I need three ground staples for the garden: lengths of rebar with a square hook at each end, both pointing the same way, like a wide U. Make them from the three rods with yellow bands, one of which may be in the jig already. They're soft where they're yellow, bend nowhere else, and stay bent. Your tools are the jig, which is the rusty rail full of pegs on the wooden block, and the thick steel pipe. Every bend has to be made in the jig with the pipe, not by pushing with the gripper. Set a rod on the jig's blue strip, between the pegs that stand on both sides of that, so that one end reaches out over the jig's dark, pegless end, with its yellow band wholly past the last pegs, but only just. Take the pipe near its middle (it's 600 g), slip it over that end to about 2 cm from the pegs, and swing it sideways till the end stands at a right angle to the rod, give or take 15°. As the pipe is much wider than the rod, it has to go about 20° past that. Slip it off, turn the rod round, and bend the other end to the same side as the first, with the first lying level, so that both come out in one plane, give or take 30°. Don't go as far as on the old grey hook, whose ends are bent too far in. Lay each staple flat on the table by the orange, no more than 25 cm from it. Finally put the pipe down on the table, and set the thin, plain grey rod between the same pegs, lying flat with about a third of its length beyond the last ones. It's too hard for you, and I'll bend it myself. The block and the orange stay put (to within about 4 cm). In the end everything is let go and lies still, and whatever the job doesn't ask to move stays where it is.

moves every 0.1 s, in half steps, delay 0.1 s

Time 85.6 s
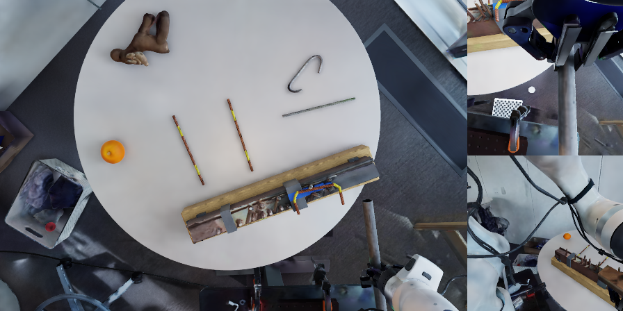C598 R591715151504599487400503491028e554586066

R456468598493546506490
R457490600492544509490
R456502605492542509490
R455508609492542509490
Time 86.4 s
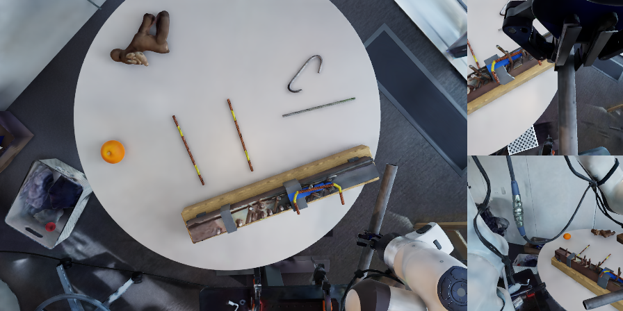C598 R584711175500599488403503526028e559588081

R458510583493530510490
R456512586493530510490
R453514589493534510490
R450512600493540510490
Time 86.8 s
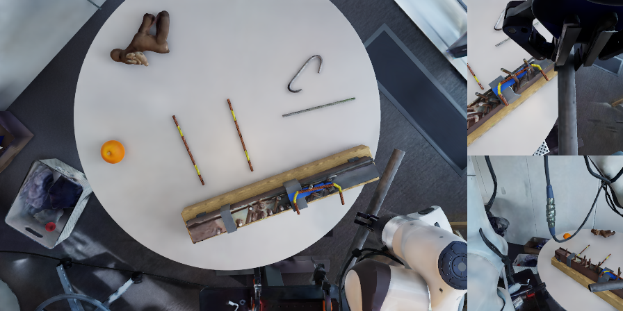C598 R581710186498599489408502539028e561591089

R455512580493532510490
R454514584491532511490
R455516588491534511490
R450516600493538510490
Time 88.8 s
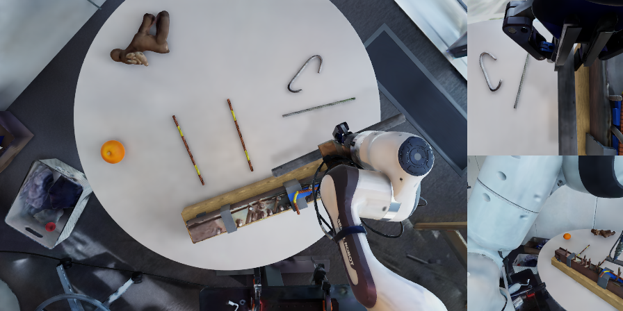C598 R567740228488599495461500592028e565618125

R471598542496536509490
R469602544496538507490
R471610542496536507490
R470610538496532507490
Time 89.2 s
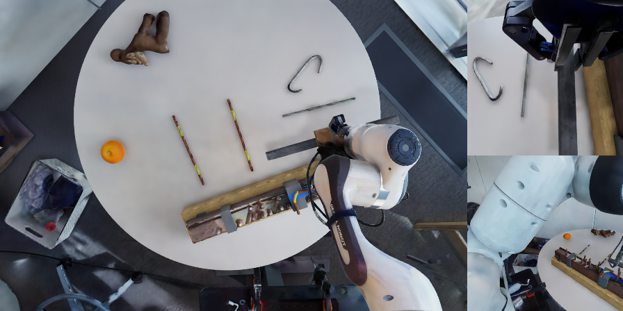C598 R566752233488599498476499597028e565627131

R474600531496526509490
R477590521496520509490
R479578514496516509490
R482568509496512507490
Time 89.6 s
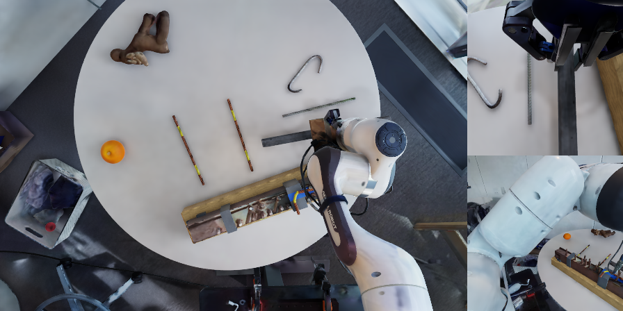C598 R565761236487599499482499598028e564634134

R481558506496510507490
R478554504496510507490
R478552502496510507490
R480550502496508507490
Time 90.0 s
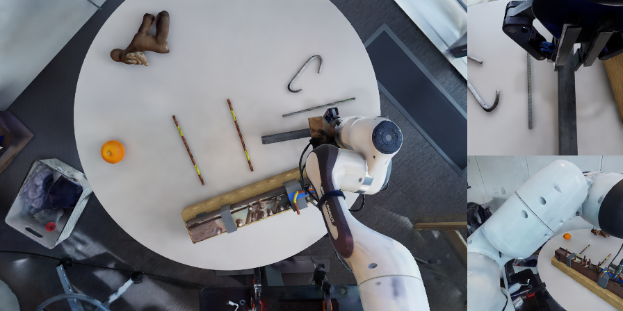C598 R565765236487599499483499599028e564637136

R479550500496508507490
R481552499496508507490
R481550499496508507490
R481544499496508507490
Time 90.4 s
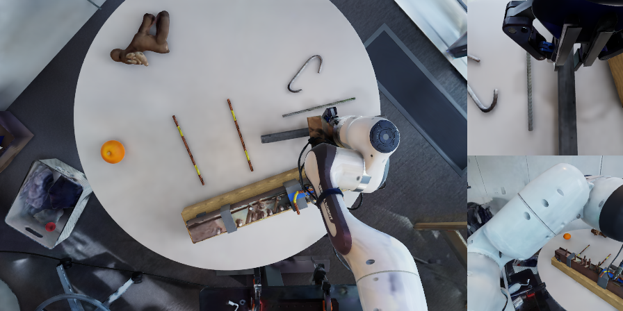C598 R565767237487599499483499599028e564639136

R480540497496508507490
R480534497496508507490
R480532497496508507490
R480532497496508507490
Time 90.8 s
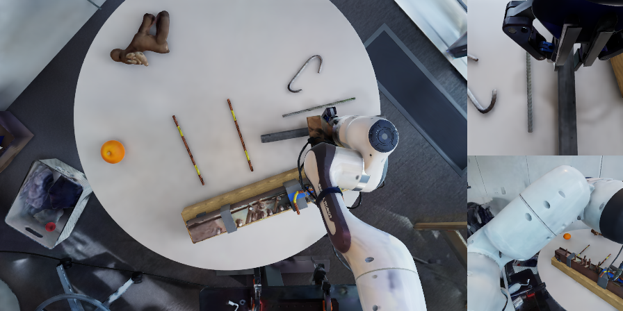C598 R565768237487599499483499599028e564640137

R480532497496508507490
R482530497496506507490
R489522497497504505490
R494510500
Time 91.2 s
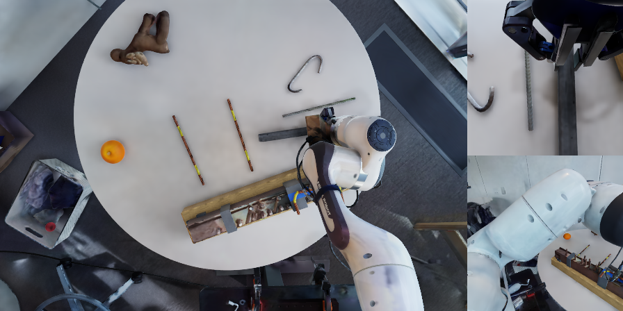C598 R563773236484599498486500599028e564642138

hold
R498494501
R498494499
R498496494
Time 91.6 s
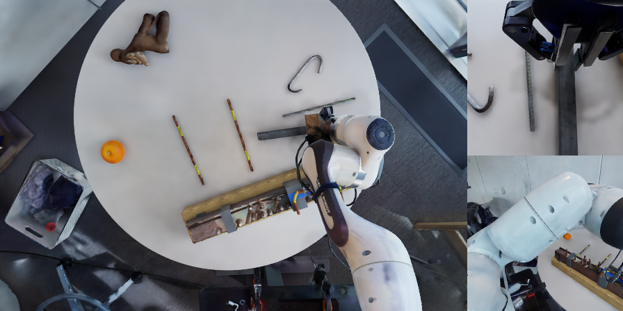C598 R563773237484599499486499599028e564643138

R498496492
R498496492
R498496494
R498496494
R499496496
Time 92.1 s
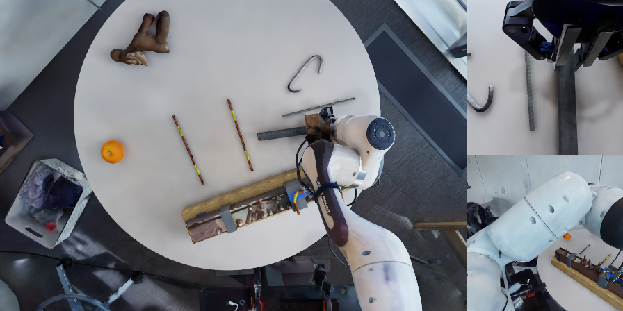C598 R563773237484599498486500599028e564643138

R499496496
R501496498
R501496498
R501496498
R501496498500500500517
R501496498500500500517
R501498496498500501517
R500504494498500501509
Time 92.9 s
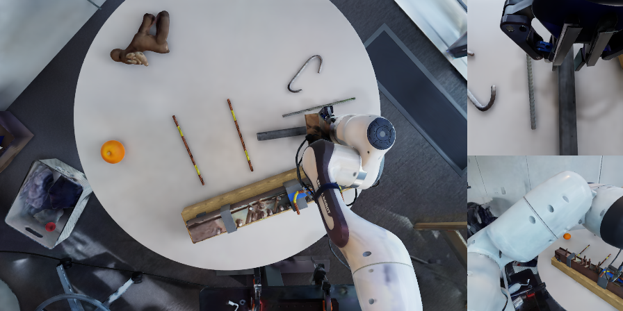C598 R563770238483599498486500599044e564643138

R501516489
R502522491
R500520494
R500516500
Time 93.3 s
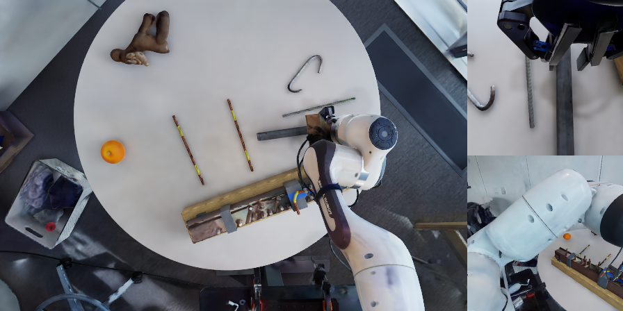C598 R563771236483599497486501599045e565642138

R499512504
R500508508
R501506510
R501484510
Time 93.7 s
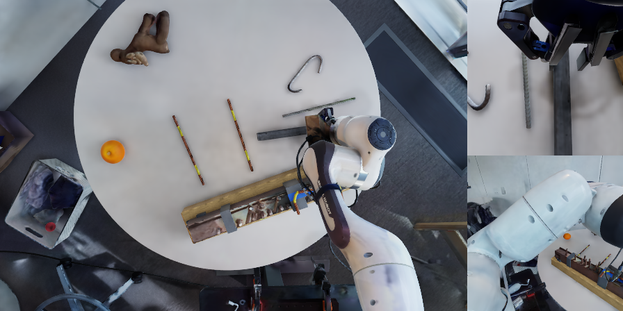C598 R563772235483599497486501599045e565642138

R502466508
R502426493501498498500
R506392477501496496500
R507362446500490492500
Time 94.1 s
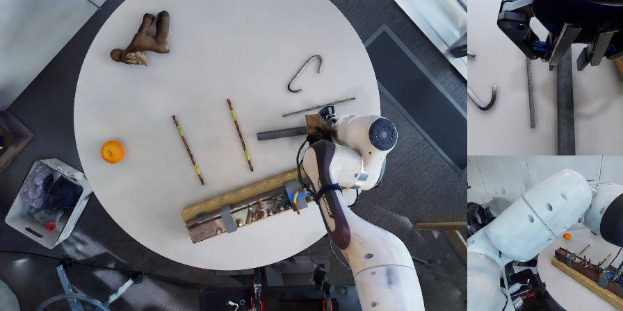C598 R563767238484599499486499599045e564638136

R510346414497486488500
R512342386496482487500
R516342368495480485500
R520348356495478485500
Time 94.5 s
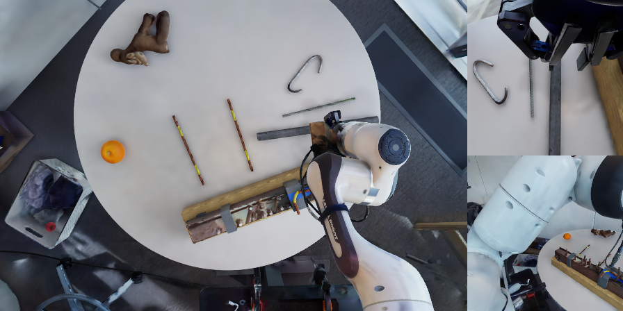C598 R563744229488599500480497598045e563619125

R523354350497478484500
R525364351497478484500
R526372353497480484500
R524390368498482486500
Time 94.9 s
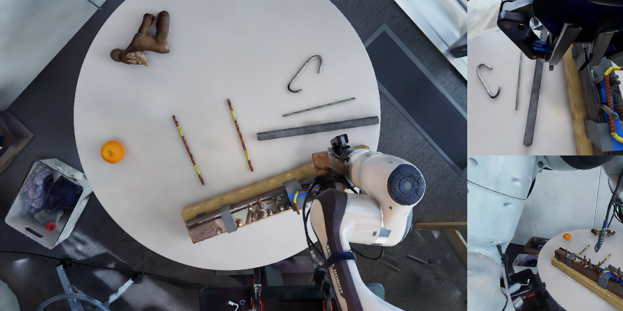C598 R565725214494600500472498596045e560603110

R521404381499484488500
R518428405499486490500
R517444422498488492500
R515464444498492492500
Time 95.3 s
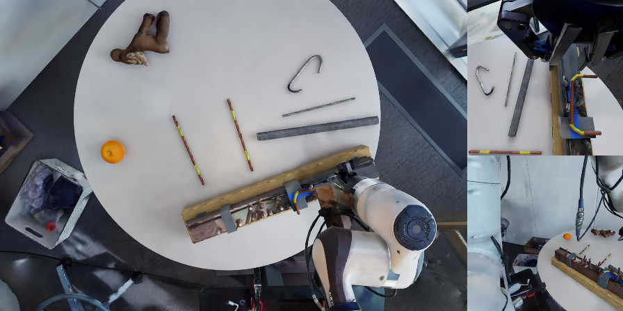C598 R566716204497600501468498595045e559595099

R515478460496494495500
R514486471496494495500
R514490477497494497500
R513490481497494497500
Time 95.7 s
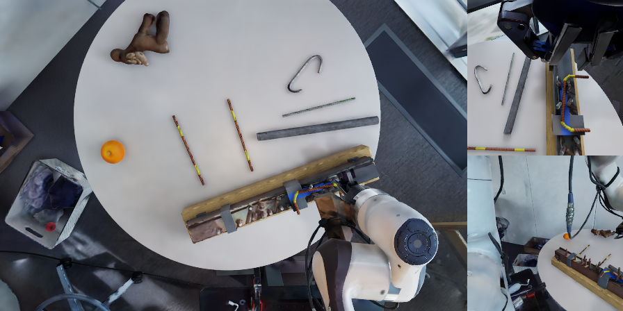C598 R566714201498600501467498595045e558593095

R514488483497496497500
R512488484
R505490488
R500494494
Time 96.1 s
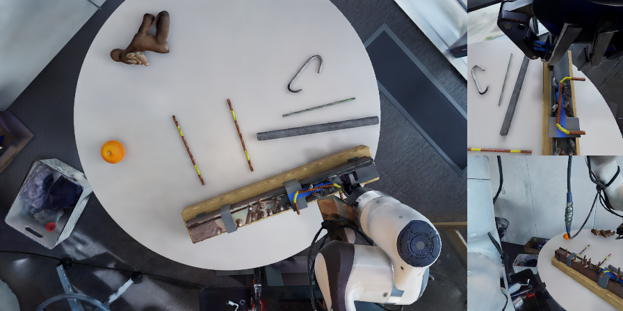C598 R568713199499600500466500594045e558593094

R497498497
hold
hold
hold
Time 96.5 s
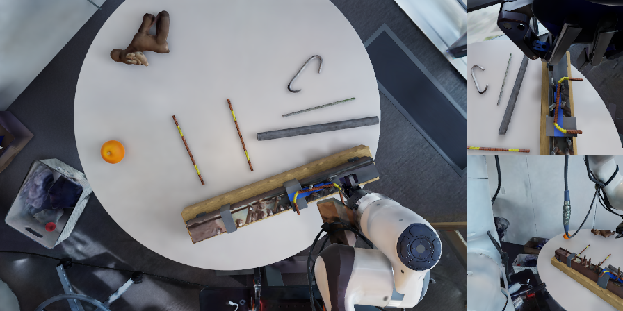C598 R568713199499600500465500594045e558592093

hold
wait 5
R483508499500502500477
R467516493500504500477
R442526486500510500481
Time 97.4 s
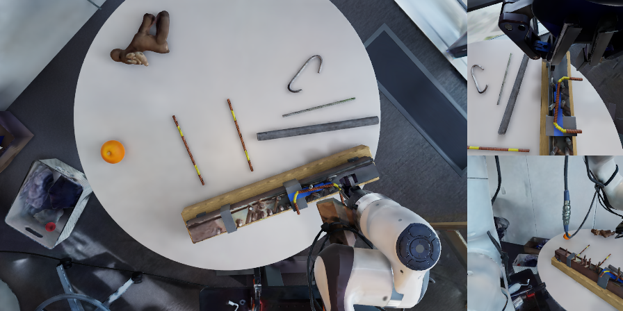C598 R566713198499600499465501594031e557592093

R423534481502514499491
R418534482504516499500
R415536481504516499500
R417538481504516499500
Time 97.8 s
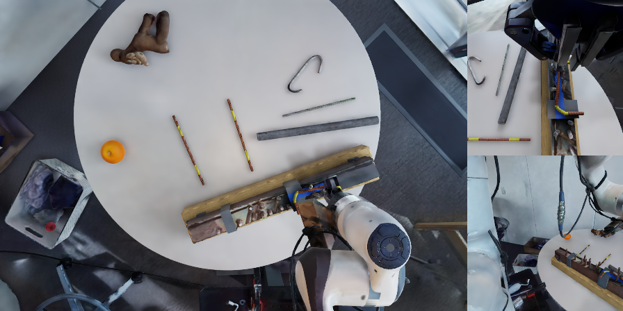C598 R553719195499600498471502596022e555592093

R423536481504516499500
R444550487504514499500
R463562494504512499500
R484570503504510501500
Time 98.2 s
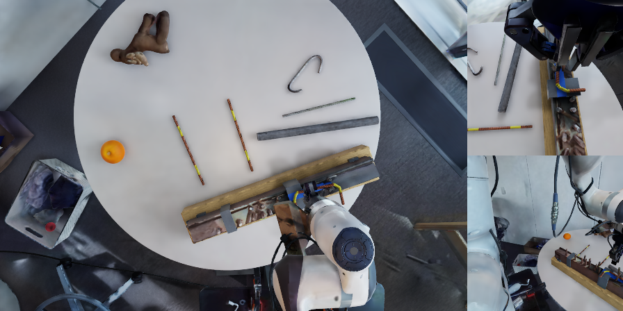C598 R545725191500600498475502597022e553593095

R496570507504508501500
R499554511504506501500
R501546512504506501500
R501538512504506501500
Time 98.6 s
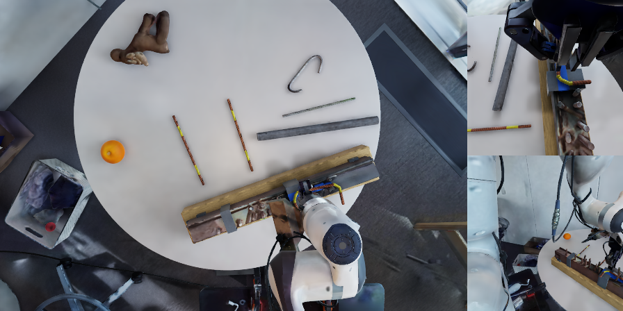C598 R544733191499600498476502597022e553595099

R503534512504506499500
R503528512504504499500
R503526512
R503524512504506501500
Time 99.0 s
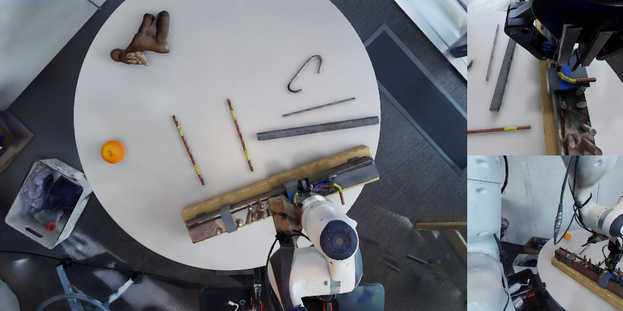C598 R545737191500600498475502597022e553596101

R503526512504506501500
R503526512504506501500
R503524510502506501500
R503518510
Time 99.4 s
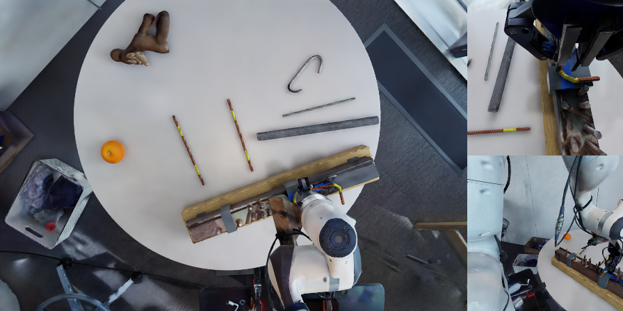C598 R545739191500600498476502597022e553597102

R501512510
R501508512504504501500
R502506514504504501500
R501506510
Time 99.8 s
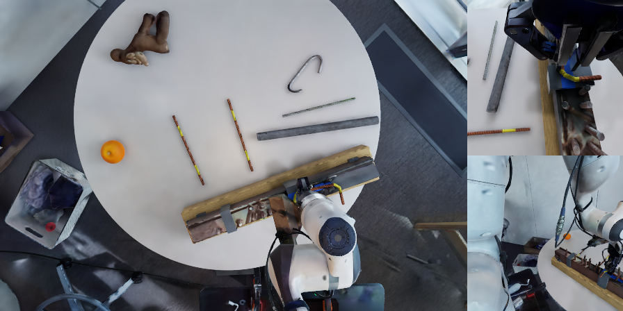C598 R545740192500600499477501597022e553598103

R502504506
R499502504
R497500503
R497498503
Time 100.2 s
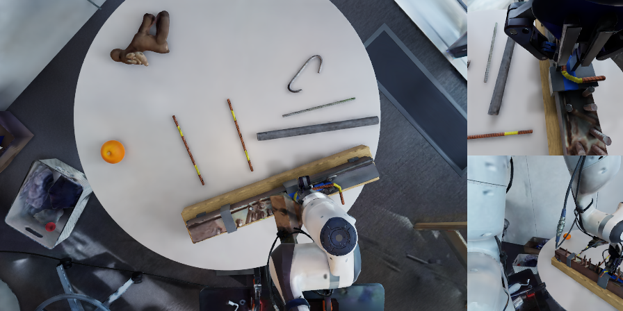C598 R545741192500600500478500597022e553598104

R497498503
hold
hold
hold
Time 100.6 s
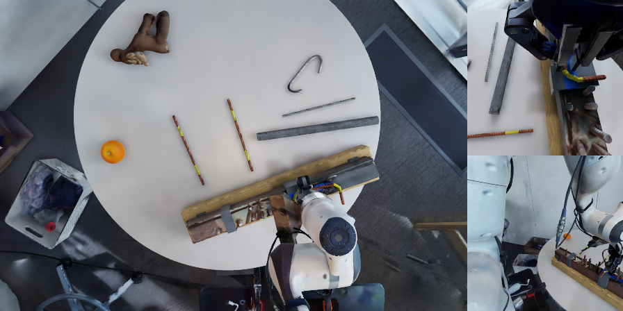C598 R545740193499600500478500597022e553598104

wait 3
R499502498500500500479
R499500498500500500479
R499500498500500500482
R499500498500500500492
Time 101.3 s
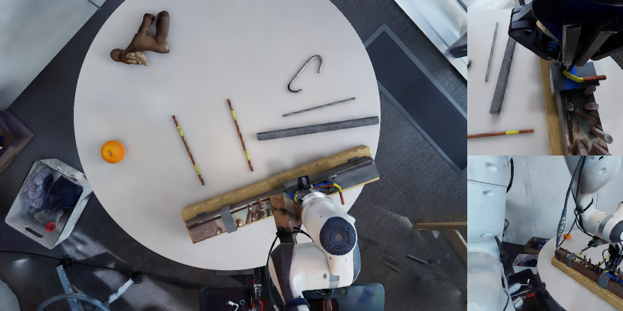C598 R545740193499600500478500597008e554598104

R499500498500500500493
R499500498500500500493
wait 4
R501498496500494500493
R504498493500488500493
R505496488500480500493
R508494485500476500493
R508480483500478500493
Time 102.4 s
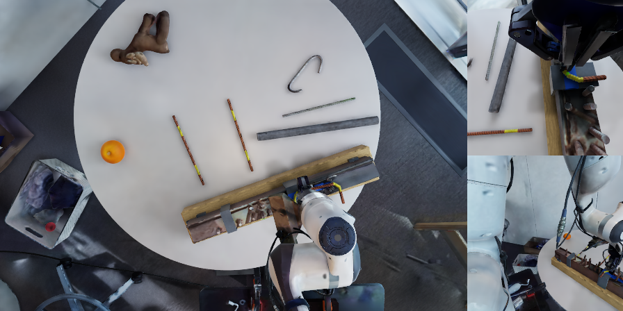C598 R545740192500600500473500596008e554598104

R508466483500482500493
R504434486500488500493
R504406491500490500493
R478396488500486500493
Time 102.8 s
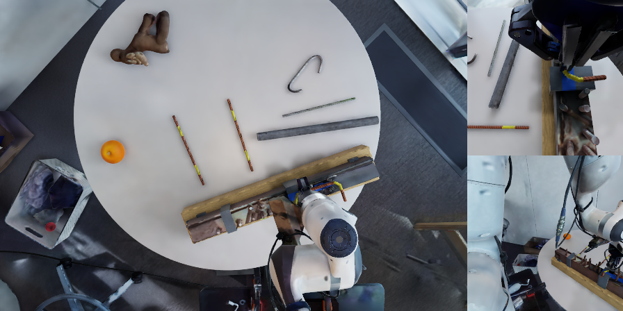C598 R545736193500600500468500595008e554596101

R452398485498480501493
R425426480498474501493
R410452476499472502492
R405472474497470503492
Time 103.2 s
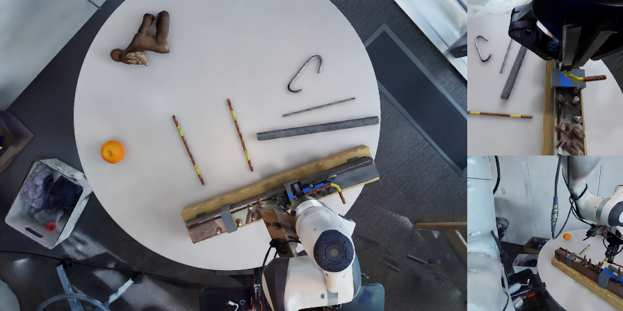C598 R535725192500600501458499591008e552593094

R426484476496474501492
R426486476496474501492
R425484478498472501492
R415484479498470501493
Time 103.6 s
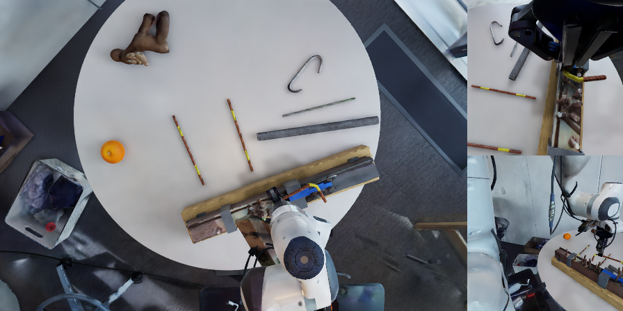C598 R522724189500600501448499585008e549593093

R430484483498474501492
R428482483498472499492
R427484486498470499492
R416484485498468499492
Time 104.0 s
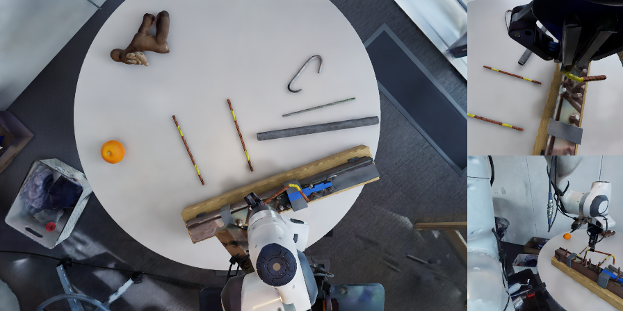C598 R512723187499600501439499579008e547593093

R430488487498474499492
R426492488496474499492
R422494492496472499492
R412496490496470499492
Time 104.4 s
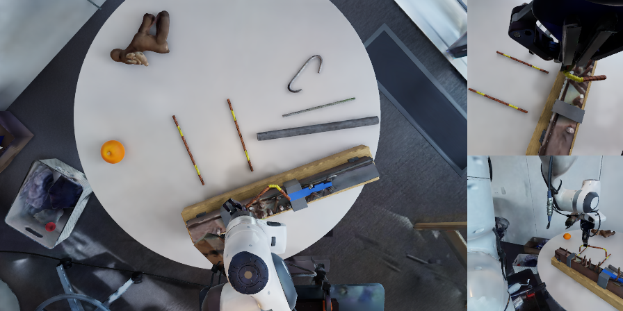C598 R500722184499600501430499572008e544593093

R427498492496474499492
R425498493496472499492
R421498492498470499492
R412498492498468499492
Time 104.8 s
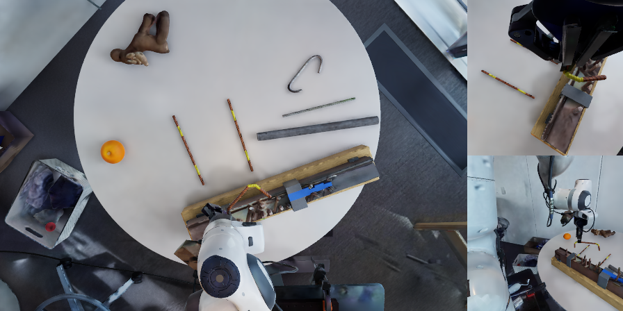C598 R486722183499600501421499562008e541595096

R425498493496474499492
R422498492496474499492
R419498493496472499492
R410498491498468499492
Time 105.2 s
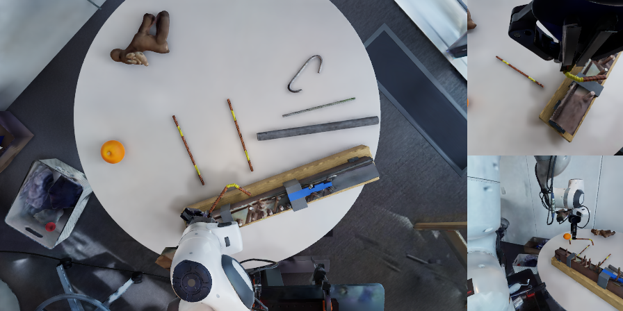C598 R476721181499600501416499554008e539596098

R425500493498472499492
R422504492497472497492
R421508492495470497492
R410512491495468497492
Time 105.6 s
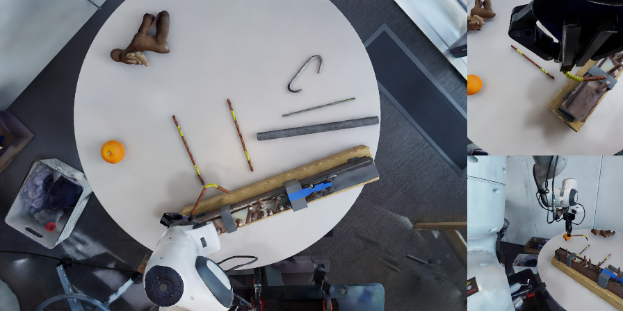C598 R464722179499600501410499543008e535599101

R423512493496472499492
R423522493498472499492
R421530494497470497492
R415536494497466497492
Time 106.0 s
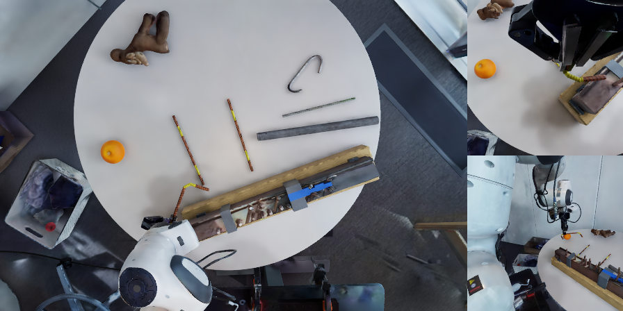C598 R451725177499600501405499530008e530604106

R427532494495472497492
R427540494495472497492
R428548496497470497492
R423556493497468497492
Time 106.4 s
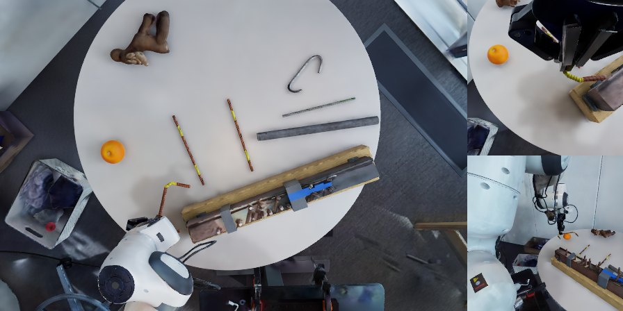C598 R441730176499600501402499519008e525610110

R434548494497472497492
R432550495498472499492
R430552496498470499492
R424558495498468499492
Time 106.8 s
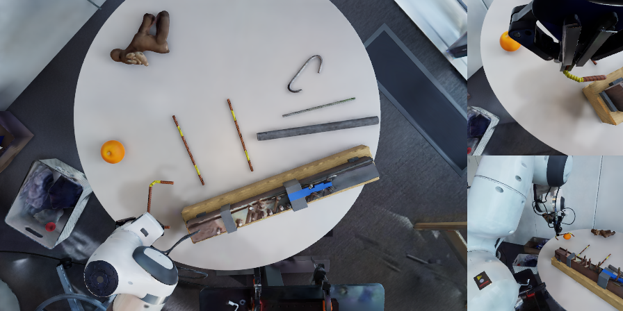C598 R432737174499600500400499509008e520616114

R434550494499472496492
R432554495499472496492
R427556494499470496492
R424560495499468496492
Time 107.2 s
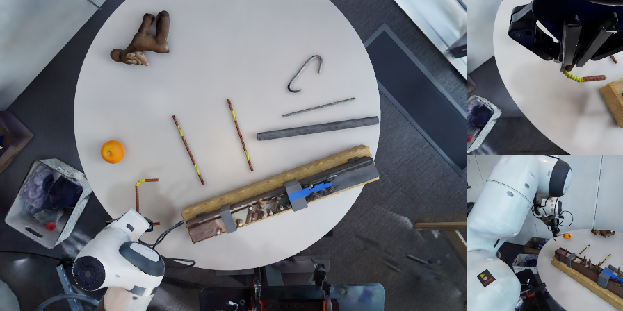C598 R423744173498600500400498497008e514624117

R434552496499472496492
R432554497499472496492
R430556497501470496492
R424562495501466496492
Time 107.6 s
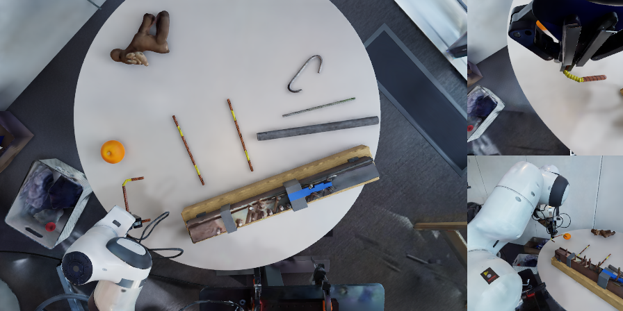C598 R413752172498600499401498486008e508634119

R436552496501472496492
R443558496501474496492
R452560500501478496492
R459558502501480496492
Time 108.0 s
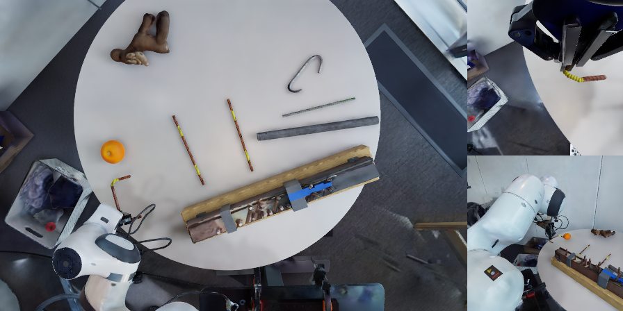C598 R404760170498600498403498475008e502645119

R467546501503482495492
R478542502503486495492
R486538502503488495492
R492534500503490495492
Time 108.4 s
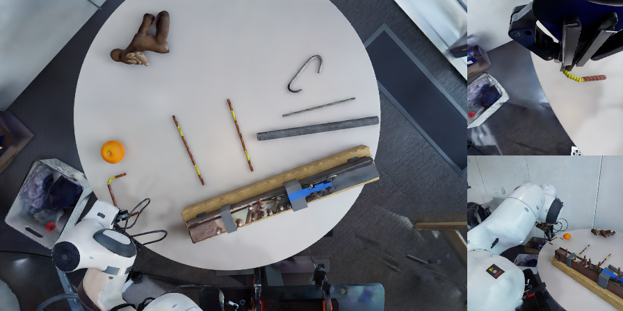C598 R402766170498600498404498473008e499652119

R494530500503490495492
R494526500503490495492
R493524498503490495492
R493524498503490495492
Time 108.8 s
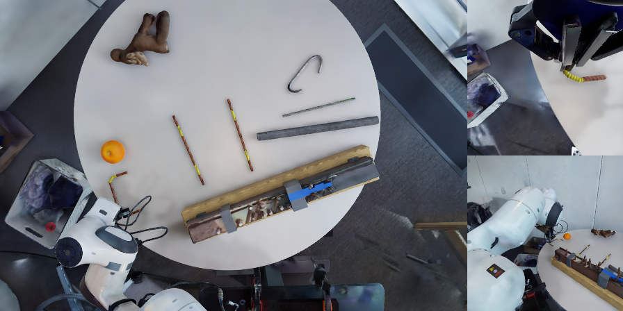C598 R402770171498600498404498473008e498655119

R494524495503490495492
R494522495503490495492
R494516495503490495492
R493510498505490496492
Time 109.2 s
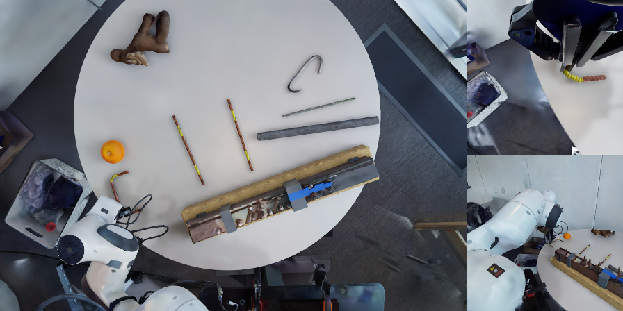C598 R402772171499600498404498473008e498656119

R495506497505490496492
R495504497505490496492
R494504495503490497492
R494504495503490497492
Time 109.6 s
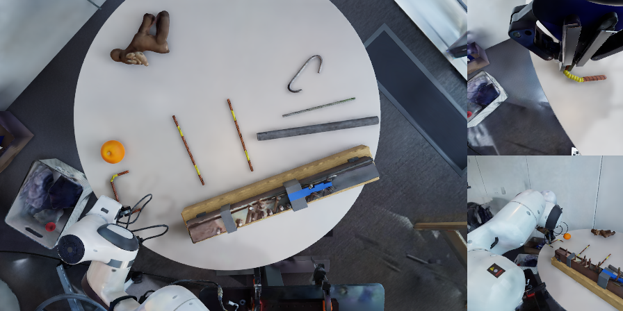C598 R402773171499600499404499471008e497657119

R494502495503492497492
R495502497
hold
hold
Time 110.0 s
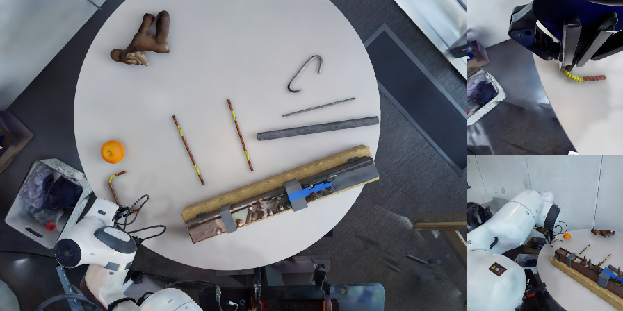C598 R401773171500600501405501468008e496657118

hold
hold
R501500496
R501500496
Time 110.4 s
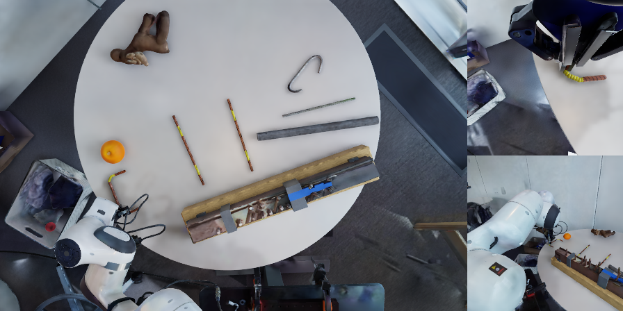C598 R401773171500600500405500468008e496658117

R501498496
hold
hold
hold
